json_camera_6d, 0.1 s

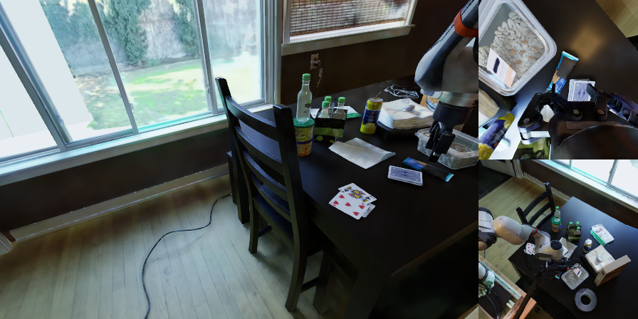R 594 -17 718, 5 83 56, -48 51 -71, 77. Camera 492, -7 -83 -55
{"arm": {"position": [0.594, -0.017, 0.718], "rotation": [0.874, 0.235, -0.425, -0.483, 0.510, -0.712], "gripper": 0.077}}

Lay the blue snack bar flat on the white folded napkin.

{"arm": {"position": [0.614, -0.006, 0.742], "rotation": [0.885, 0.199, -0.421, -0.461, 0.507, -0.728], "gripper": 0.078}}
